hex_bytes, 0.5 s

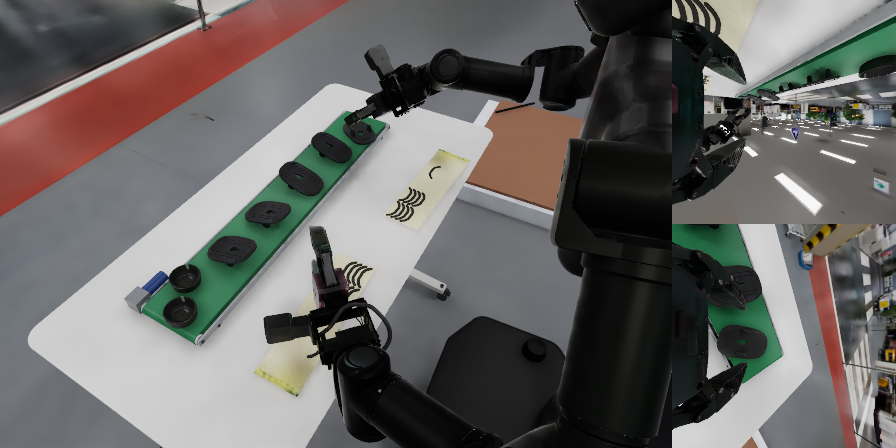R 65 712 1110, -43 71 55, 79 0 61, 96. L -48 664 611, -27 0 96, 0 -100 0, 96. Camera 799, 0 72 70, 100 0 0

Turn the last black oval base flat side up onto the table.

7D88708327027B990B004800800800800800800000
